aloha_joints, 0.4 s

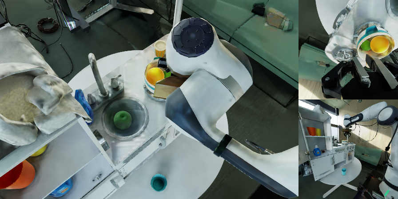R joints 3 11 -2 -81 -22 108 57, 690 -71 590, 28 -35 -89, 79 62 1, 34. Camera 442 263 1177, 35 -29 -89, -64 -77 0
[0.048, 0.190, -0.029, -1.419, -0.376, 1.879, 0.990, 0.38]

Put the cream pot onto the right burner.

[0.057, 0.207, -0.039, -1.400, -0.381, 1.878, 0.993, 0.38]
